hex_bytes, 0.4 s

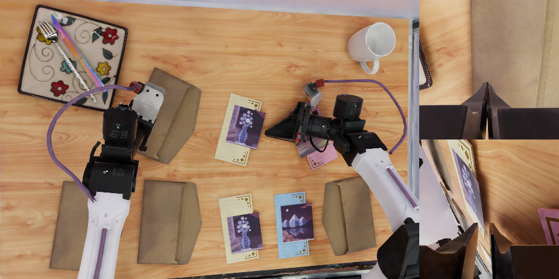R 321 835 0, -83 53 20, 50 85 -16, 16. L -21 803 22, 26 81 53, 91 -3 -40, 0. Camera 857, 18 98 -3, 98 -18 0

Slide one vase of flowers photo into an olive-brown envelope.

800800800800800800D207FD8057FB7F27FA80EFFF
